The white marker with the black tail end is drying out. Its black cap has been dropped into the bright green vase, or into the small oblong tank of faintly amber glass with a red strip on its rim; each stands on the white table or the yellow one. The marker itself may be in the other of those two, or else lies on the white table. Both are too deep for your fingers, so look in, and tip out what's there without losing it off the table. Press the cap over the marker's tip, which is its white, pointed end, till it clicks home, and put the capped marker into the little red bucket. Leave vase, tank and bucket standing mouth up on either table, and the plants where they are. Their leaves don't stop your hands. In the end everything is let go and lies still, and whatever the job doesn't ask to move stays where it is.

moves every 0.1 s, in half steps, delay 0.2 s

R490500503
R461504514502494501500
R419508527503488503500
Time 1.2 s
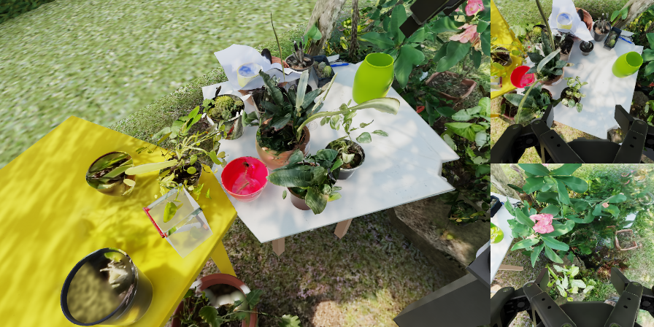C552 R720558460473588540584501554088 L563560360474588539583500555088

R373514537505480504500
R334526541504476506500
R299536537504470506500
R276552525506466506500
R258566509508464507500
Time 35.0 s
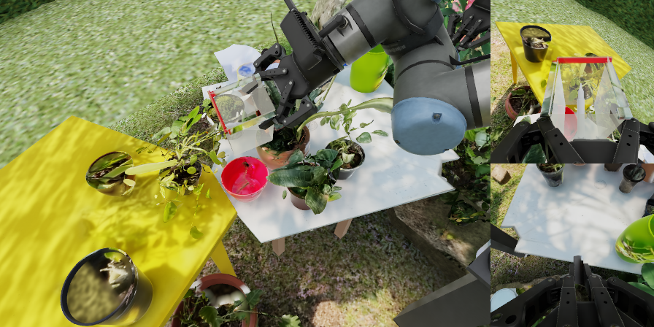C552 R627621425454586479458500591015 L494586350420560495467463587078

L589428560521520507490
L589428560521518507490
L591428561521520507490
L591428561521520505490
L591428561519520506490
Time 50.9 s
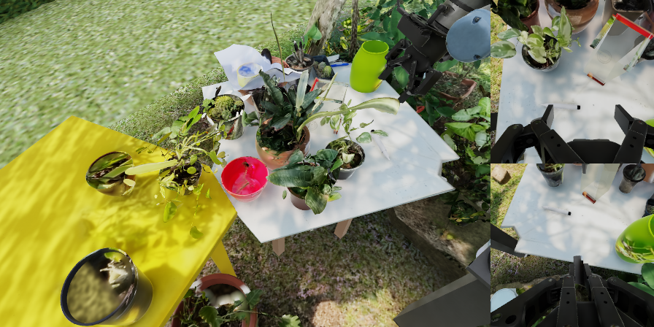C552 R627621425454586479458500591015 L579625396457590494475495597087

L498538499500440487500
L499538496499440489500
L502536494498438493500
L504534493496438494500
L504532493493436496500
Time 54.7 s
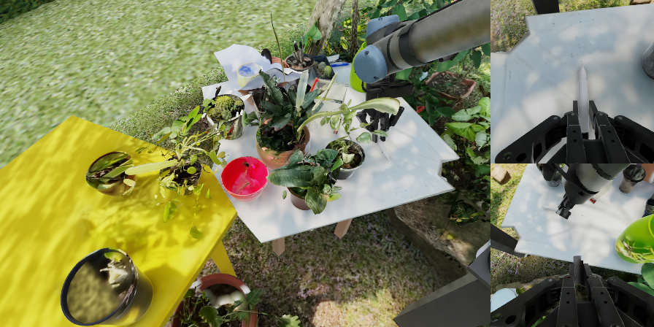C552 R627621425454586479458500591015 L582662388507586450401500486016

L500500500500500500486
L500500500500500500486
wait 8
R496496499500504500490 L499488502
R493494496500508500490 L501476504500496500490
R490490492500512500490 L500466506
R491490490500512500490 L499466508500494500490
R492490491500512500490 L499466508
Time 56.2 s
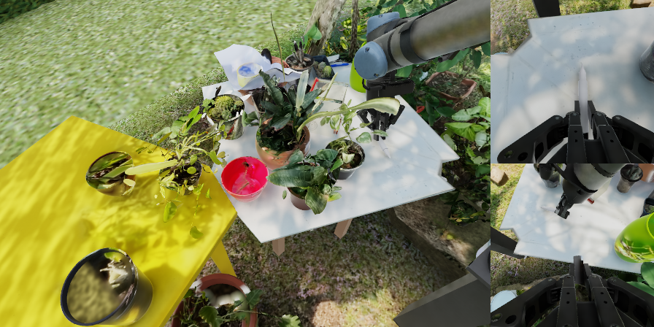C552 R626620425454586480461500592015 L582660388507586450401500485014

R492492491500512500490 L499466508500494500490
R491492490500514500490 L500466506
R491490490500514500490 L501468511502492501490
R491490489500514500490 L499470515502490501490
R491490490500512500490 L498470518500486500490
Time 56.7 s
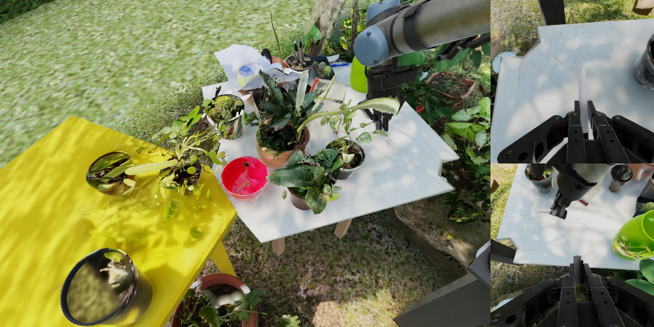C552 R624618423452587485470500595015 L583652390509586450402500482014

R491490490500512500490 L498470518500486500490
R491490490500514500490 L500472519500486500490
R489488490500514500490 L501474517500488500490
R491492490500512500490 L499476515500490500490
R492490491500510500490 L499476515500488500490
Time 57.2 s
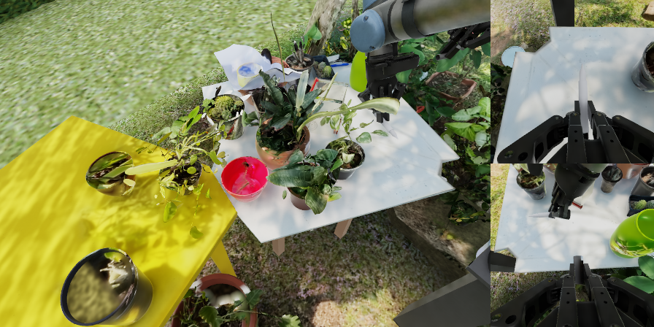C552 R622616421451587490481500598015 L583646394514587452404500472014

R492490491500512500490 L501474517500488500490
R491490490500514500490 L500470519500486500490
R491490490500514500490 L500472519500488500490
R489488490500512500490 L500474519500486500490
R489488490500512500490 L500474519500486500490
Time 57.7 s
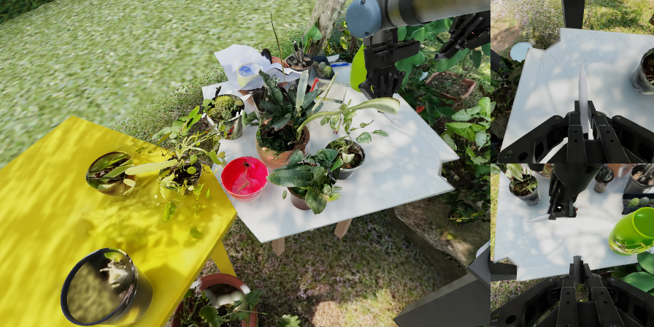C552 R620614419451587495491500600015 L583640397518587454407500463014

R490490492500512500490 L499478515500488500490
R492490493502512501490 L499476515500490500490
R492488493502512501490 L499476515500488500490
R491488490500512500490 L500472519500486500490
R489488490499514502490 L501474517500486500490
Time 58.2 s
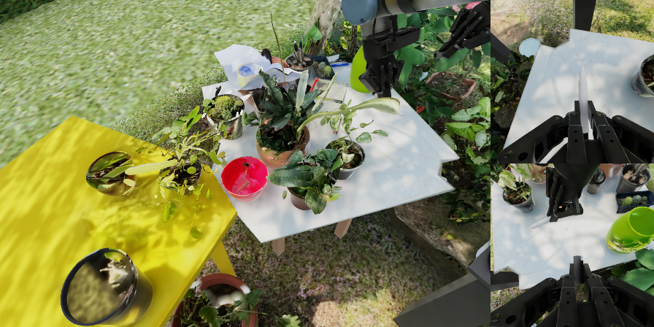C552 R618612417450587500500500600015 L583634401523587456411500454014

R489490490499514502490 L500472519500488500490
R489488490500514500490 L501474517499486497490
R494492492500510500490 L499478516499488497490
R492490491500510500490 L499478515500488500490
R492490491500512500490 L499476516500490500490
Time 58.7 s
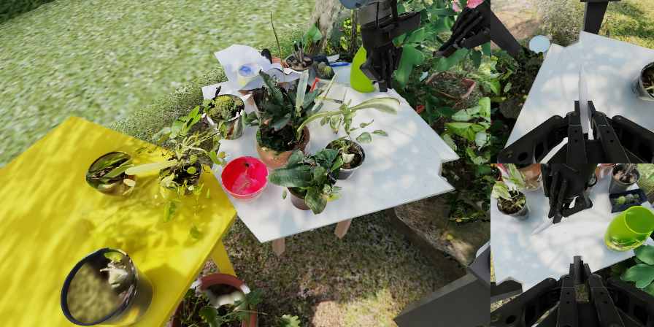C552 R616610415451587505511500599015 L583627405528587458416500445014

R489490490500514500490 L501472517500488500490
R489488490500514500490 L500470519500486500490
R491488490500514500490 L501472517500486500490
R491488490500514500490 L500472519500486500490
R492490493500510500490 L499478515500490500490
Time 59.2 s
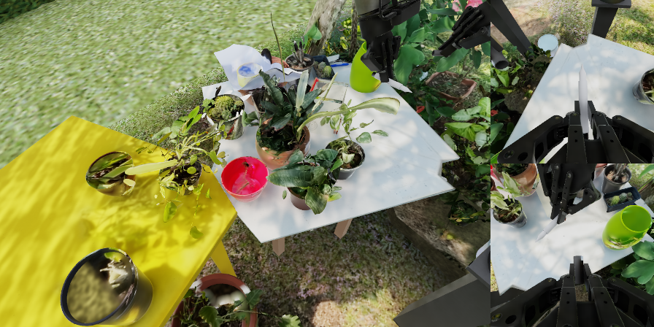C552 R614608413451587510521500598015 L583622408532587461422500437014

R490490492500510500490 L499478515500488500490
R491490490500512500490 L499476516500488500490
R489492488500514500490 L500472519500486500490
R491492490500514500490 L500474519500486500490
R491490490500512500490 L501474517500486500490
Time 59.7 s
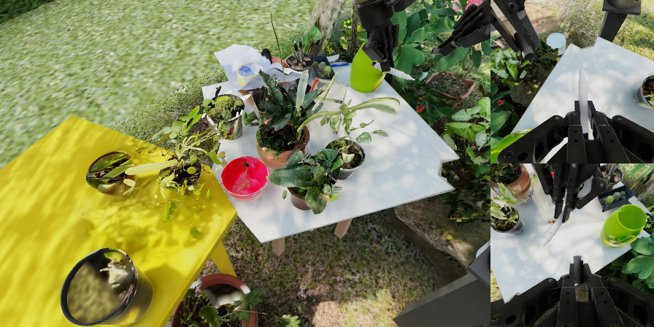C552 R612606411453587515530500595015 L583616412535587465429500430014

R491490490500512500490 L499476516498488499490
R492492491500510500490 L499478515498490499490
R495496496500508500490 L499486510500494500490
R495496496500506500490 L499488508500494500490
R493496496500506500490 L499486508500494500490
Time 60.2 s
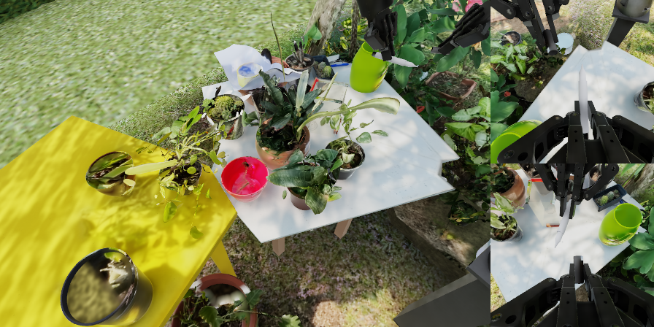C552 R610604409454587519539500592015 L583610416538586467435500424014

R494494494500508500490 L501482511500492500490
R494496494502508501490 L501486511500492500490
R496496494502506501490 L499488510500492500490
R496496494500506500490 L499488508500494500490
R495496496 L500490506
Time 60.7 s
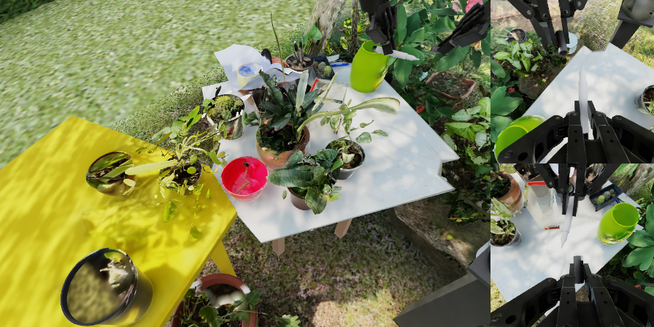C552 R609603408455587522544500590015 L583607418540587470439500420014

R495496496500506500490 L500490506500496500490
R495498496 L500492506
R497498495 L500492506500494500490
R497496497500502500490 L500494506
R497496497500504500490 L500494506
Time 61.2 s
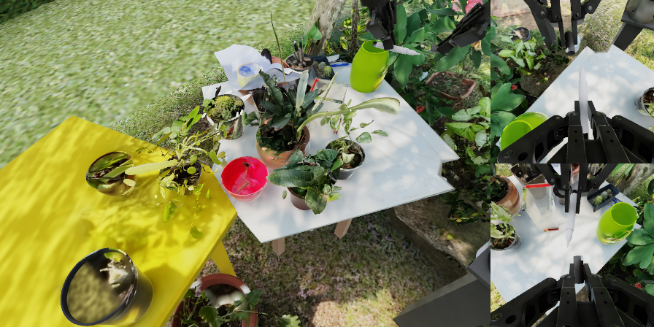C552 R608602408456587524548500588015 L583605419541587471442500418014

R497496497 L499494504500498500490
L501496504
R499498497500502500490 L501496504498496499490
L501494504
R497498497500504500490 L501496504
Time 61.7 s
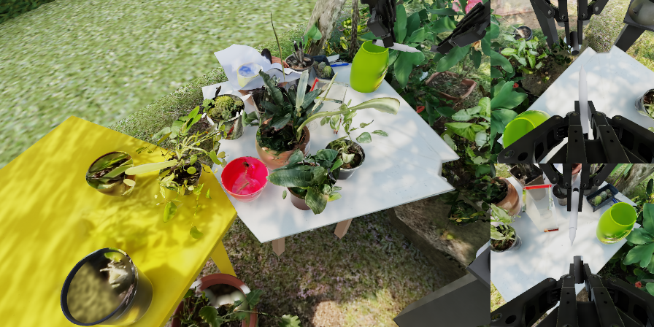C552 R608602407457587525549500587015 L583603420541587472444500417014

L499496504501498498490
R496498499 L501496504
R498498499500502500490 L501496504
L501496504500498500490
R499498497500504500490 L501496504
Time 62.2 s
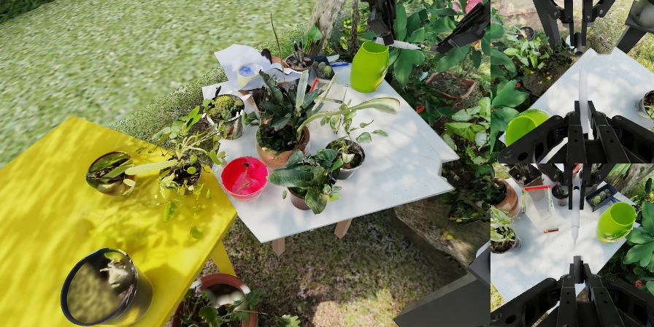C552 R607602407457587526551500586015 L583602421542586473446500416014

R499498497 L501496503500496500490
L499496502
hold
hold
hold
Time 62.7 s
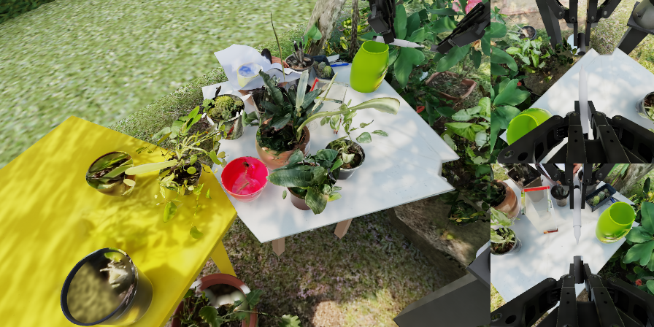C552 R607601407458587526552500585015 L583601421543586474447500415014

hold
L510498495
L518498489
L526500486
L523500487
L523500489
L520500490
L515500492
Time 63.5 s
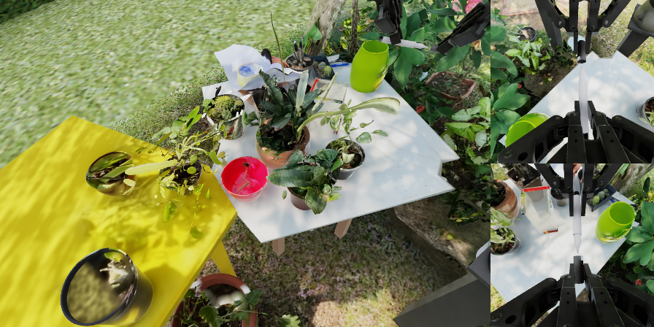C552 R607601406458587526552500585015 L587601419543586474448500415014

L513500494
L513500494
L515500492
L513500494
L513500494
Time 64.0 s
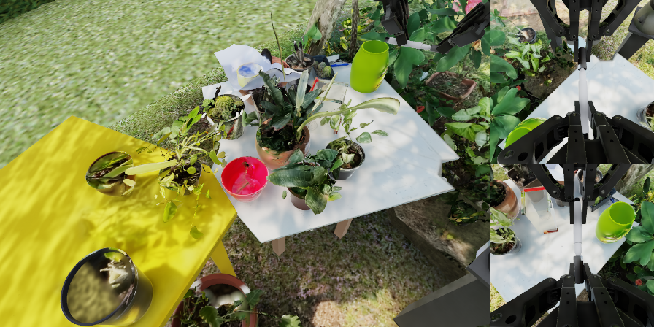C552 R607601406458587526552500585015 L590601417543586474448500415014

L510500495
L510502495
L510502495
L510500495
L508500496
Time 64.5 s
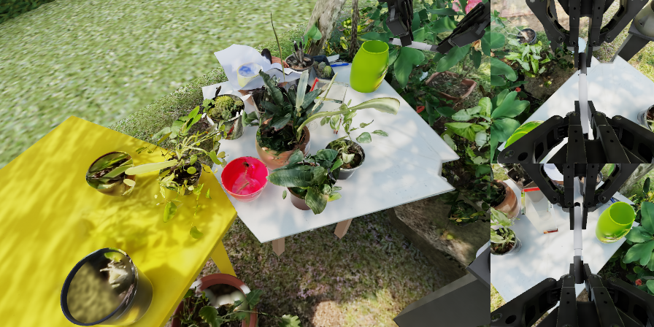C552 R607601406458587526552500585015 L592601416543586474448500415014

L507500498
L507500498
L507500498
L508500496
L508500496
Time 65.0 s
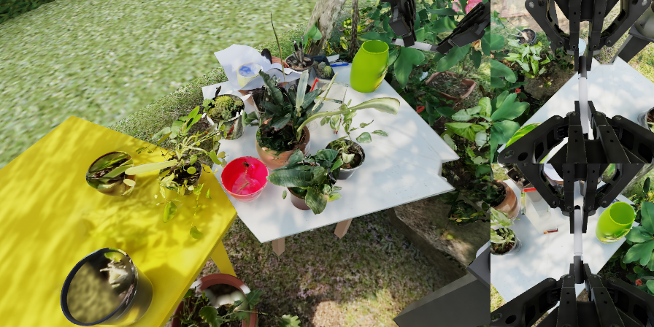C552 R607601406458587526552500585015 L593601415543586474448500415014

L508500496
L510500497
L510500497
L508500496
L510500495
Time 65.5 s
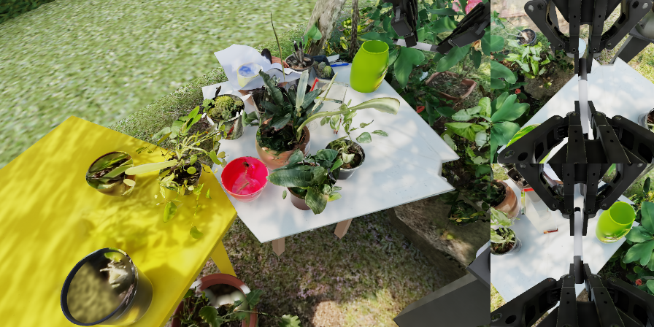C552 R607601406458587526552500585015 L594601414543587474448500415014

L510500497
L508500496
L508500496
L508500496
L508500496
L508500496
L508502496
L508502496
L508500496
R497496501 L507500498
R497496501 L504500499
R497496501 L502500501
R497498501 L502500501
L499502502
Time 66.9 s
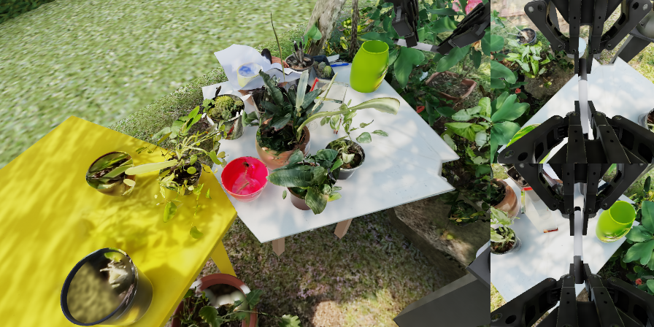C552 R607602406458587526552500585015 L594601414542587474448500415014

L499502504
L497502503
L497502503
L495502503
L497502503
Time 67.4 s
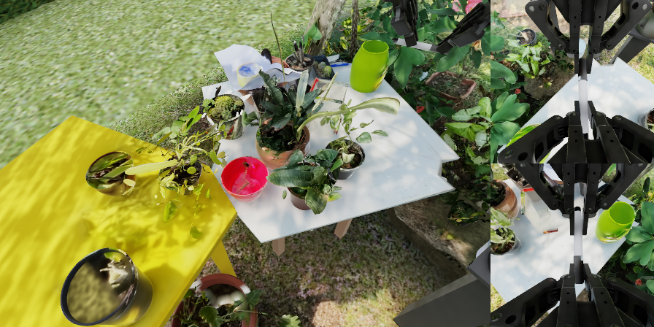C552 R607601406458587526552499585015 L594601415543586474448500415014

L497502503
L497502503
L497502501
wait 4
L500502500
L502502501
L503502499
L505502497
L505502497
L505500497
L508500496
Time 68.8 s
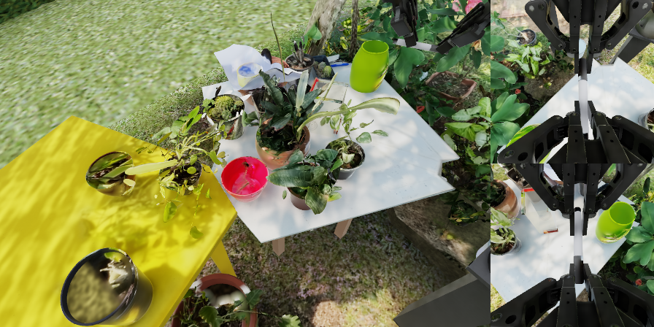C552 R607601406458587526552500585015 L594601414543586474448500415014

L508500496
L507500498
L507500498
L507500498
L507500498
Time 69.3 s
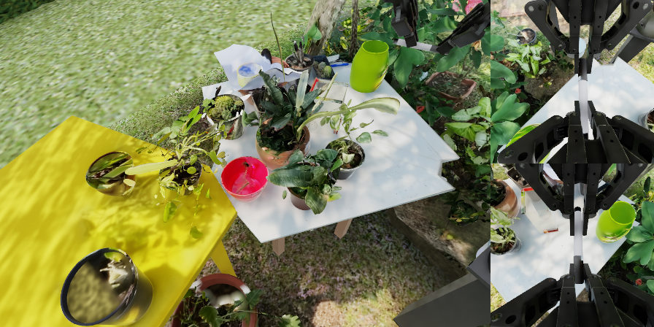C552 R607602406458587526552500585015 L594601414543587474448500415014

L507500498
L507500498
L507500498
L507500498
R499498502500500500522 L507500498
R499498502500500500522 L507500498
R499498502499500502522 L507500498
R499500502500500500512
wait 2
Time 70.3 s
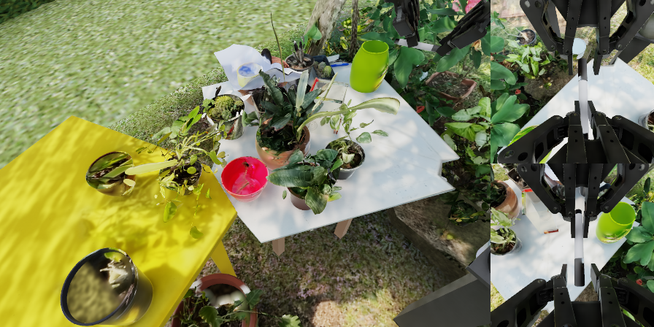C552 R607601406457587526552500585036 L595601414543586474447500415014

hold
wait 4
R532474481
R563448462
R588426452499500502518
R590426459499500502518
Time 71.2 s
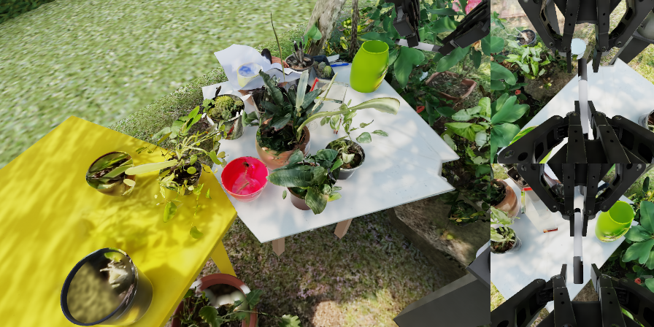C552 R610599405458587526552499585037 L595601414543586474447500415014

R591426461499500502534
R591426461500500500521
R591428461500500500533
R591428463500500500522
R555452476499500502516
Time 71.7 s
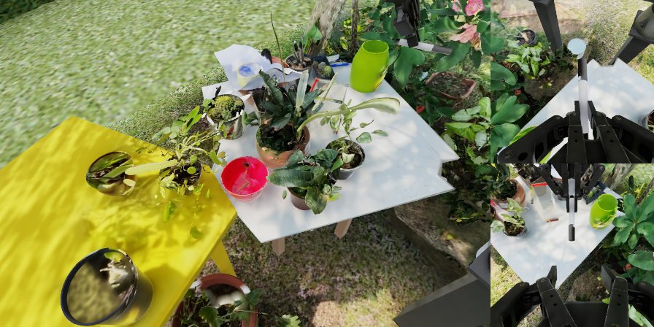C552 R631582395458587526552500585069 L595601414543586474447500415014

R521478488499500502506
hold
hold
hold
L469504498500494506490
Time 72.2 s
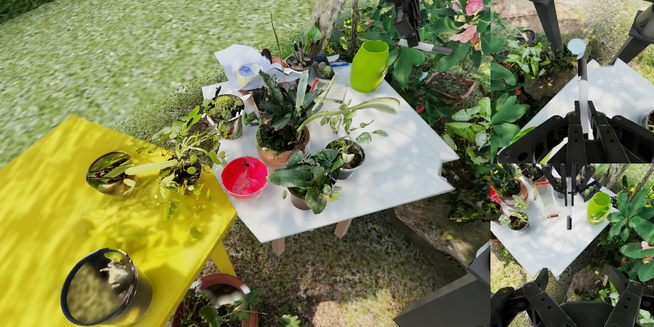C552 R640575392457587526552500585088 L595601414543586474447500415014

L389510490500476519490
L277516466502448539490
L179516425500422555490
L272508437499444540490
L248498397498434544490
L209488344497418552490
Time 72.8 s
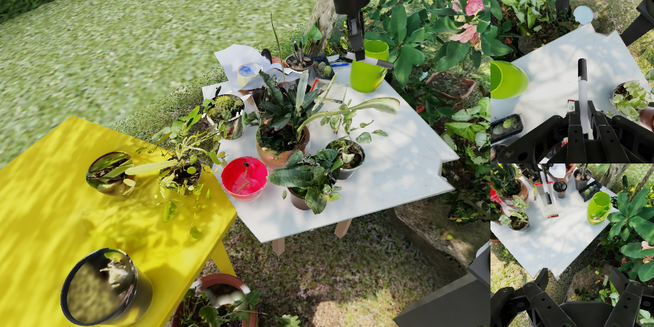C552 R640575391457587526552500585088 L555604406527595486479491403014

L245488356497428546490
L282480333496432543490
L294470305495428545490
L325474326495438539490
L383474361497454528490
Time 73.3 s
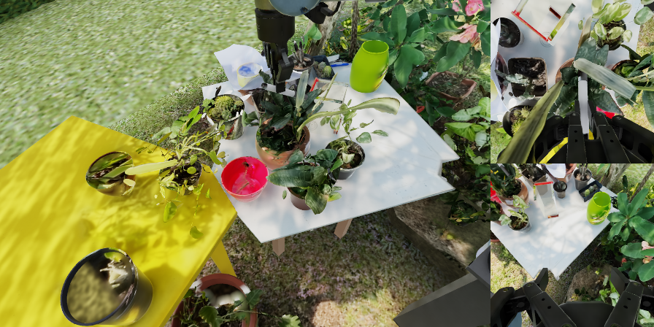C552 R640575391457587526552500585088 L501601375498600491536492407014

L427482403498470518490
L439484418499474515490
L487496481499494504490
hold
hold
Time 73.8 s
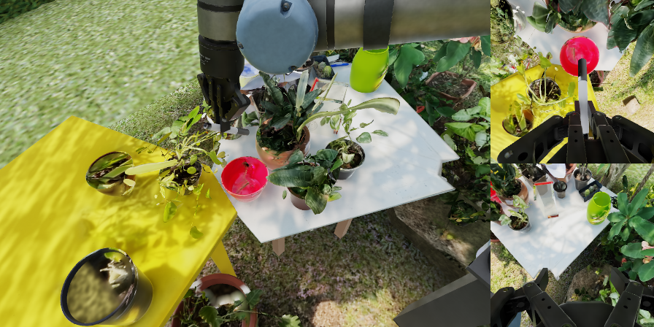C552 R640575391457587526552500585088 L477596348483598486564500423014

hold
hold
L494524500
L486582504
L484658505
L492712504
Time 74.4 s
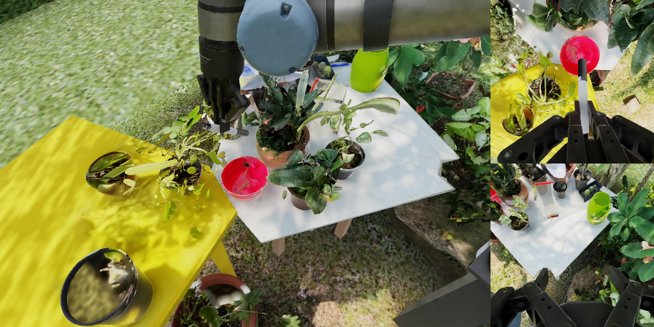C552 R640575391457587526552500585088 L476599348482597485564500423014

L508724501
L520694498
L520630496
L511560498
L504518499
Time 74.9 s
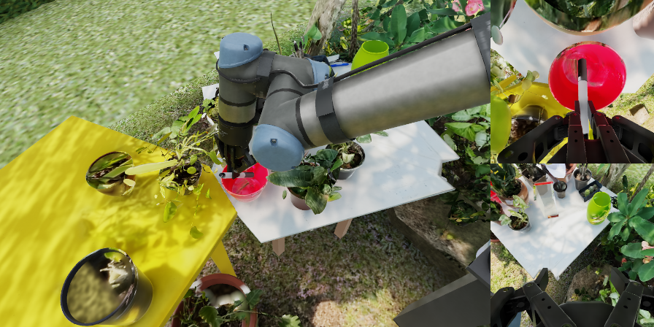C552 R640575391457587526552500585088 L477641348482597485564500424014

L502504501
L502504501
hold
hold
hold
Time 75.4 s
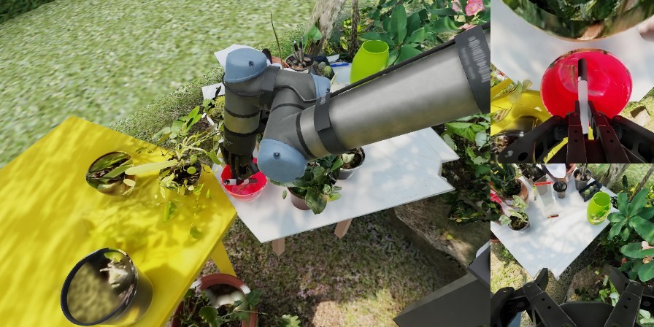C552 R640575391457587526552500585088 L478646348483597485564500423014

hold
L500500500500500500520
L500500500500500500520
L500500500500500500520
L500500500500500500512
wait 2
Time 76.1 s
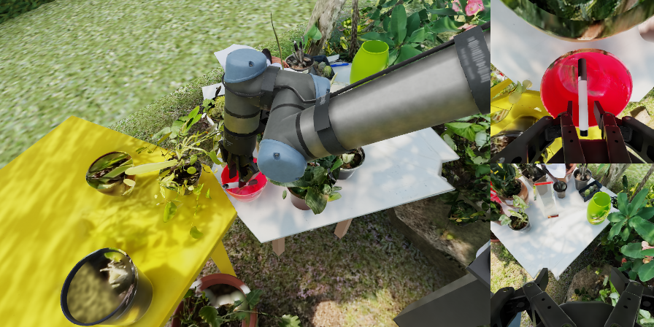C552 R640575391457587526552500585088 L478646348483597485564500423034

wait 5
L500456500
L500412500
L508376496500500500513
L515378492500500500513
L527380488500500500533
L532382486502500501521
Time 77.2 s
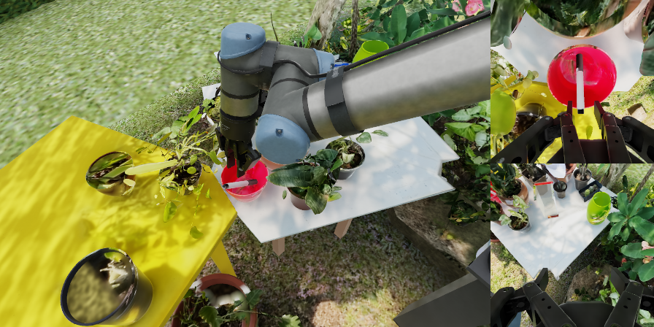C552 R640575391457587526552500585088 L479632348483597485564499423040

L537380485501500503540
L535382484501500503528
L520424490499500502520
L508466494500500500510
L501496498
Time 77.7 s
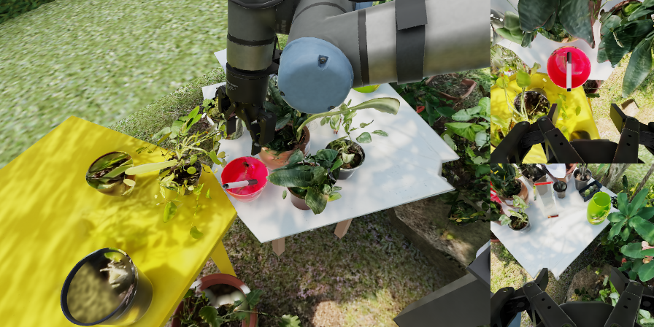C552 R640575391457587526552500585088 L487606345483597486564500424083

hold
L498496499
L498496499
hold
hold
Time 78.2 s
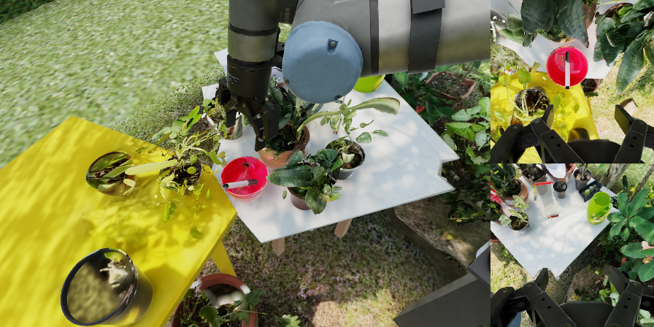C552 R640575391457587526552500585088 L487604345483597485564500424087

hold
hold
hold
hold
hold
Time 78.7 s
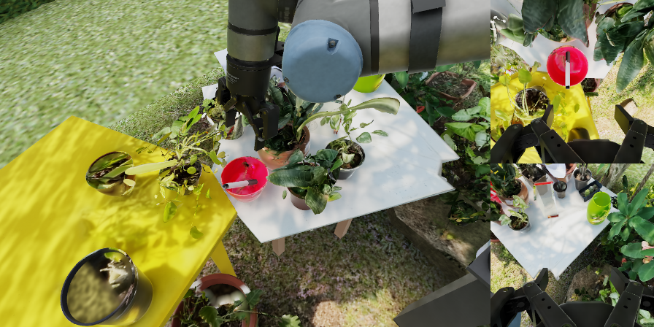C552 R640575391457587526552500585088 L487604345483597485564500424087

hold
hold
hold
hold
hold
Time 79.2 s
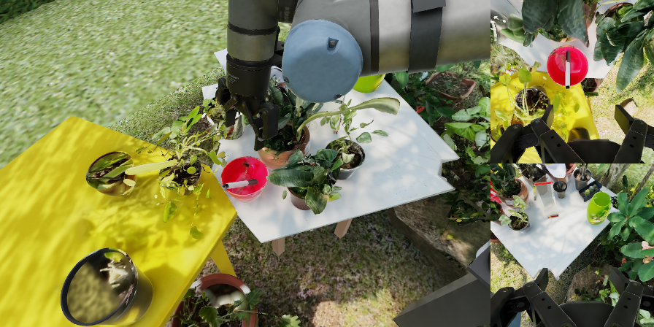C552 R640575391457587526552500585088 L487604345483597485564500424087

hold
hold
hold
hold
hold
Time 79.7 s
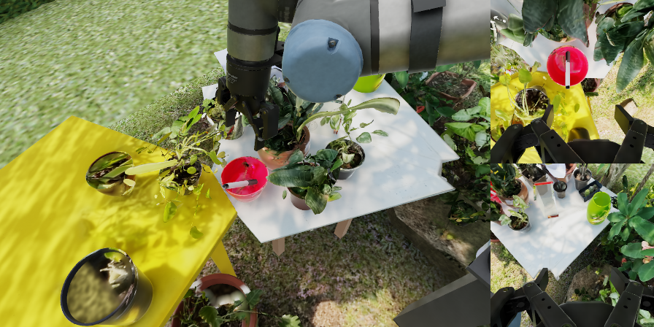C552 R640575391457587526552500585088 L487604345483597485564500424087

done
